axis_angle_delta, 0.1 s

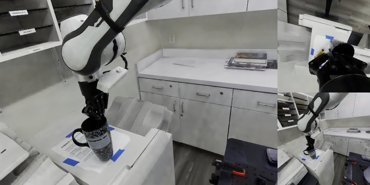R 583 39 148, -1 0 -100, -16 99 0, 7. Camera 170 402 508, 49 -75 -46, -86 -49 -13

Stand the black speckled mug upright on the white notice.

position: 5.6 0.2 4.0; rotation: 0.52 -0.84 0.16 0.3; gripper: 0.0
